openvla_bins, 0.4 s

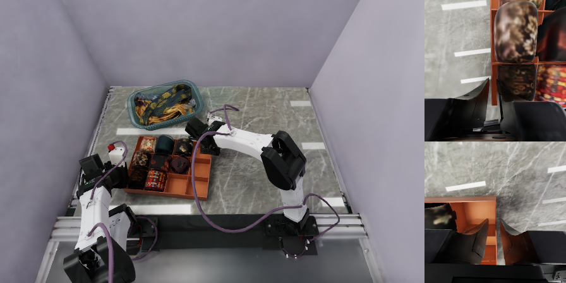R -5 39 900, 7 4 100, 99 9 -8, 25. L -354 149 844, 8 -14 99, 99 8 -7, 15. Camera 858, 2 -51 -86

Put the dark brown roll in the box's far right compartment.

128 128 128 128 128 128 79 128 128 128 128 127 127 46
